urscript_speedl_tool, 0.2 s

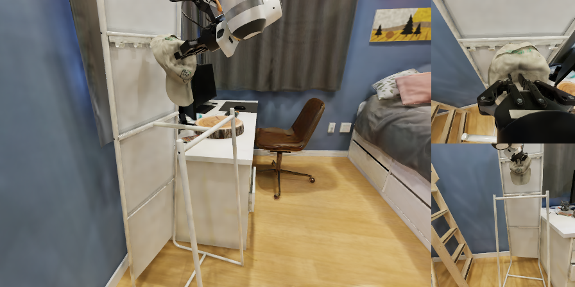R -121 4 803, -85 38 38, 42 3 91, 26. Camera 519, -1 39 92, 100 2 0

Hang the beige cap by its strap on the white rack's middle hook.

speedl(in_tool([-0.023, 0.000, 0.016, -0.02, 0.11, 0.00]), a=5)
rq_move(255)
